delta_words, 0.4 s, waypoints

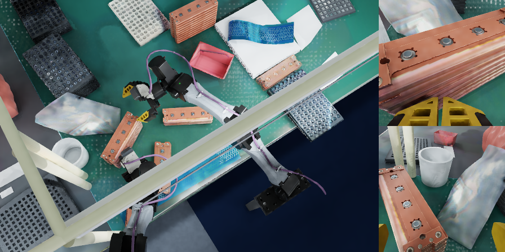R -204 1190 436, -84 29 -46, -51 -12 85, 92. L -227 1263 268, -55 43 72, 80 2 60, 0. Camera 1349, 0 96 29, 100 0 0

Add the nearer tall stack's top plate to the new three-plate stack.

R left 8 down 20 near 28 tipnear 3 ccw 3 tipright 3 open 1 L left 2 away 1 tipaway 0
